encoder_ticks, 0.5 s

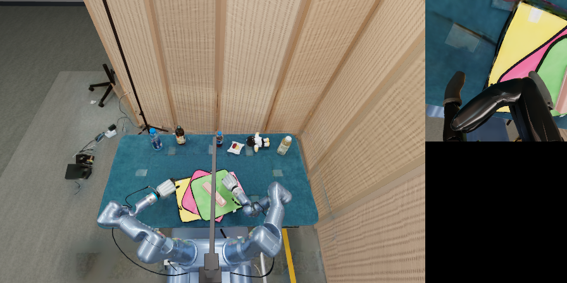R joints 59 -88 0 -99 -38 65 -75, 412 -141 69, -1 0 -100, 76 65 0, 71, tips -33 88 121, -44 146 135, -48 85 91, -60 85 75, -70 83 58. L joints -35 -75 5 -73 107 67 12, 366 243 90, -4 -24 -97, 52 -83 19, 84, tips 36 74 131, 51 148 135, 49 82 88, 57 80 67, 73 82 57. Camera -132 4 1418, 55 -2 -83, -1 -100 1
2725,1050,2051,923,1611,2788,1190,71,-33,88,121,-44,146,135,-48,85,91,-60,85,75,-70,83,58,1651,1199,2100,1222,3269,2813,2186,84,36,74,131,51,148,135,49,82,88,57,80,67,73,82,57

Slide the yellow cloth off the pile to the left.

2708,1056,2033,897,1578,2805,1189,79,-33,89,120,-44,146,135,-48,85,91,-60,85,75,-70,83,58,1549,1089,2159,1473,3377,2797,2141,82,36,74,131,51,148,135,49,82,88,57,80,67,73,82,57
